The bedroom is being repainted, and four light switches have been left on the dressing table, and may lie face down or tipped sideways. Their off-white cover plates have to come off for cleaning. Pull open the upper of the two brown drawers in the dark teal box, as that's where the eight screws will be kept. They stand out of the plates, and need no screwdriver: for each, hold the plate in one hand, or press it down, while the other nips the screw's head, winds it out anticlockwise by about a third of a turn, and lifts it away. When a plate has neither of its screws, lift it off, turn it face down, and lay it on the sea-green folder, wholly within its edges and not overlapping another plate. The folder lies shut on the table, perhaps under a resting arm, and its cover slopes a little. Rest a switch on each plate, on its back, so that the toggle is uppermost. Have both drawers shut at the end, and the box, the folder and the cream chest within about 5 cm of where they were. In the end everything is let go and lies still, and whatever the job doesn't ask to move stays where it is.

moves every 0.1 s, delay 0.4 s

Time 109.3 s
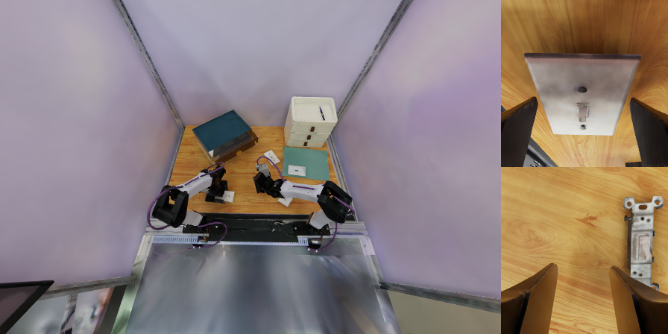C561 R516727346479574564595500531050 L459736330501600499512501599085

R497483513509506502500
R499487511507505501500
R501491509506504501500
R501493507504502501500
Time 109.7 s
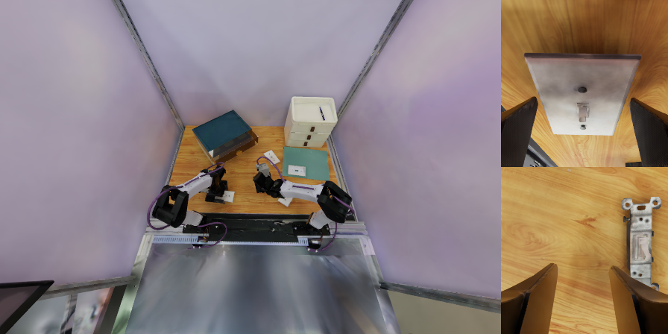C561 R515726347480573565596500529050 L459736330501600499512501599085

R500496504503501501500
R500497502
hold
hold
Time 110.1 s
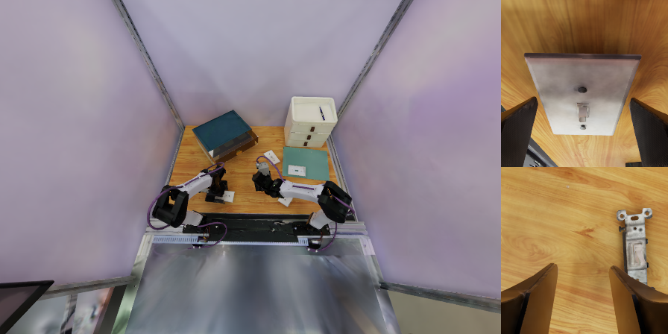C561 R515724349482570570597499526050 L459736330501600499512501599085

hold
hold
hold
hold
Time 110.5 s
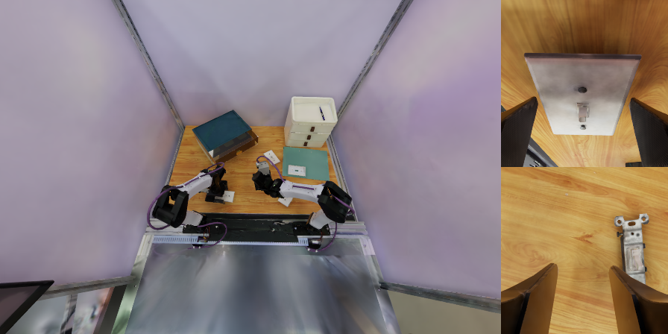C561 R515723350483568571597499524050 L459736330501600499512501599085

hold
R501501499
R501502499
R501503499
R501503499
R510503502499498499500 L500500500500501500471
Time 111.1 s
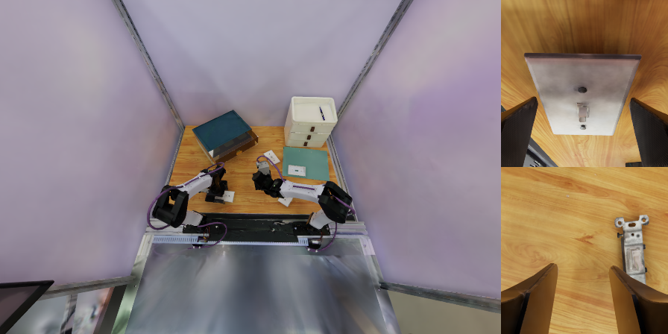C561 R515722350482567572597500524050 L459736330501600499512501599085

R518502506499497499500 L500500500500501500471
R528502510499496500500 L500496500500501500479
R530499514499495501500 L500493500500500500487
R525499513500494501500 L500491500501500500487
R513499508499493501500 L501491501501500500487
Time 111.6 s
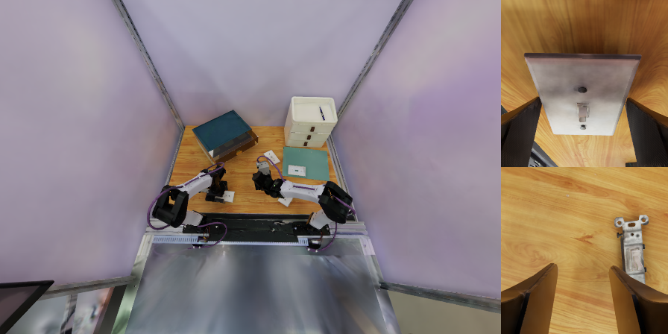C561 R516722350482568571597499525050 L459736330501600499512501599074

R507501505499493501500 L501485502
R505502504499493501500 L501480503
R507502503499494501500 L501476503
R507501504500496501500 L501476503
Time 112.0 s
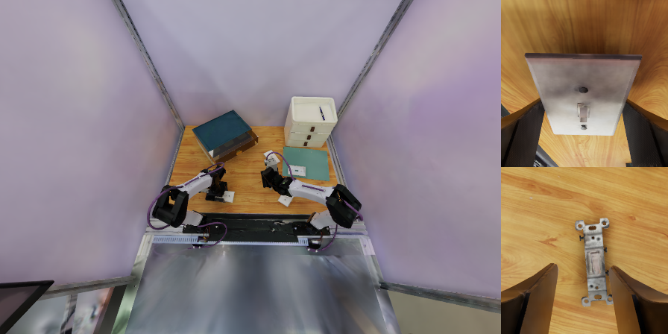C561 R527722354482568571597499525050 L459736330501600498512502599070

R503500503500496501500 L501480503
R499500501500497501500 L501482502
R498501500500497501500 L501483502
R498501500 L501481503
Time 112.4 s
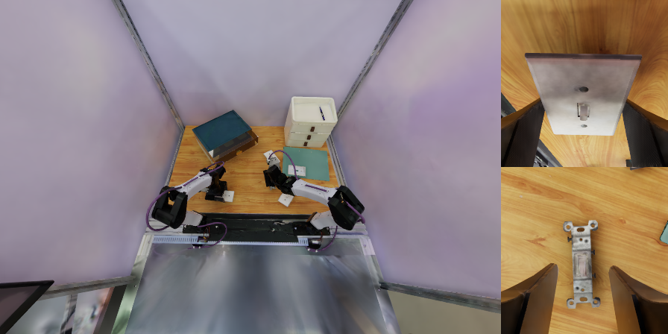C561 R530723355479569570596499530050 L459734330501600498512502599070

R498501500 L502480504
R498500501 L502483504
R498500501 L501486504
L501489503
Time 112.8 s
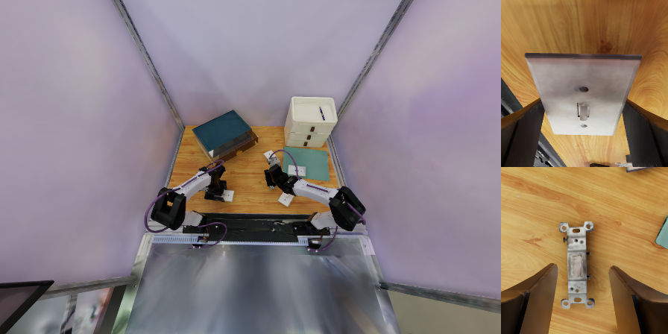C561 R531722356478568570595499532050 L458731329500600497512503599070

L501489503
L502489504
L502489505503500499490
L502491505
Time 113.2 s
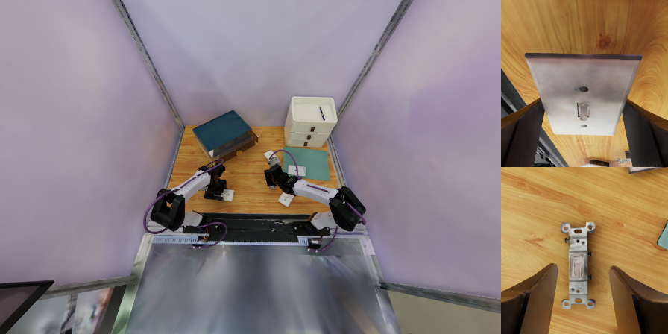C561 R530722356476568569595500533050 L459729330500600497512503599070

L501495503
hold
hold
hold
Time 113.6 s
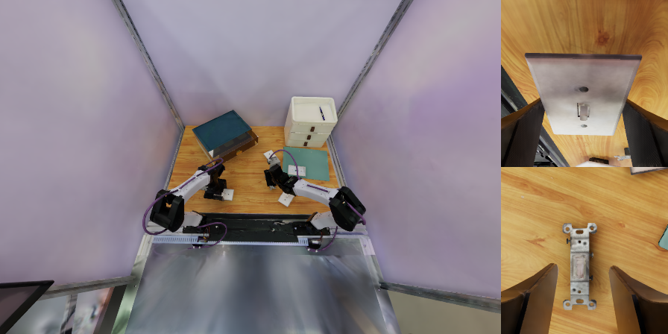C561 R530722356476568569594500533050 L459727330501600499512501599070

hold
hold
R499508499
R498514498
